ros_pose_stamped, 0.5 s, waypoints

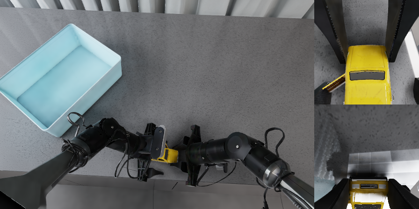R 252 -31 22, 7 60 -80, -99 12 1, 42. L 253 13 12, -9 -65 -76, -99 12 2, 88. Camera 112 22 686, 42 1 -91, 2 -100 0
right_pose: {position: {x: 0.2519, y: -0.0307, z: 0.0219}, orientation: {x: -0.627, y: 0.711, z: 0.213, w: 0.237}}
right_gripper: {position: 0.0416}
left_pose: {position: {x: 0.2527, y: 0.0130, z: 0.0121}, orientation: {x: 0.622, y: -0.700, z: 0.226, w: 0.267}}
left_gripper: {position: 0.0881}

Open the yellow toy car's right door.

right_pose: {position: {x: 0.2519, y: -0.0307, z: 0.0219}, orientation: {x: -0.626, y: 0.712, z: 0.212, w: 0.237}}
right_gripper: {position: 0.0353}
left_pose: {position: {x: 0.2567, y: 0.0171, z: 0.0301}, orientation: {x: 0.612, y: -0.709, z: 0.221, w: 0.273}}
left_gripper: {position: 0.0882}
